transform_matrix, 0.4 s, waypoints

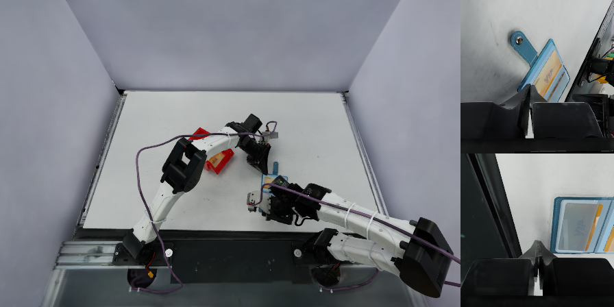R 112 -152 40, 5 37 -93, 99 -16 -1, 0. L 306 -136 23, -28 -71 -64, -53 -44 72, 0. Camera -110 8 857, 51 0 -86, 0 -100 0
right matrix: 0.150 0.987 0.053 0.112 0.917 -0.159 0.365 -0.152 0.369 -0.006 -0.929 0.040; gripper: 0.000
left matrix: 0.802 -0.527 -0.282 0.306 -0.543 -0.444 -0.713 -0.136 0.250 0.725 -0.642 0.023; gripper: 0.000

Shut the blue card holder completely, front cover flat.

right matrix: 0.151 0.987 0.056 0.119 0.919 -0.161 0.361 -0.154 0.365 -0.004 -0.931 0.030
left matrix: 0.800 -0.533 -0.276 0.305 -0.555 -0.482 -0.678 -0.131 0.228 0.696 -0.681 0.008
